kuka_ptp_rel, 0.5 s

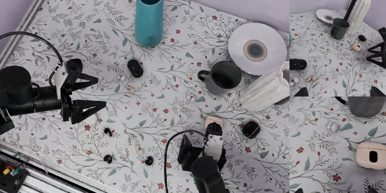R joints 49 95 39 13 20 30, 304 -134 58, 72 29 -63, 25 -96 -16, 75. L joints -28 72 35 14 24 -11, 300 158 188, 55 -76 -35, -70 -65 31, 75. Camera 185 -14 757, 25 10 -96, 37 -93 0

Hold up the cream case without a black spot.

R: PTP_REL {A1 -0.78, A2 7.44, A3 -3.31, A4 14.85, A5 10.84, A6 -5.02}
R: GRIP(70.3)
L: PTP_REL {A1 3.67, A2 4.10, A3 10.19, A4 -12.52, A5 15.23, A6 16.13}
L: GRIP(65.5)
